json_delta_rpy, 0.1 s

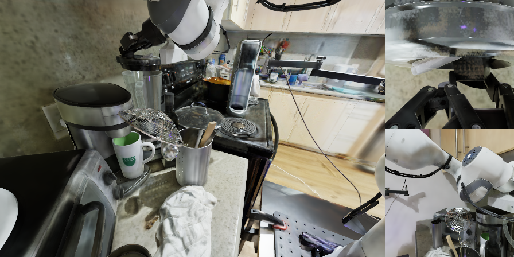R 743 -200 406, 90 0 -44, 1 100 2, 41. Camera 316 246 450, 31 -80 -51, -92 -39 5

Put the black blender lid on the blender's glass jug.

{"arm": {"position": {"x": -0.1, "y": 0.2, "z": -1.4}, "grip": 0.01}}
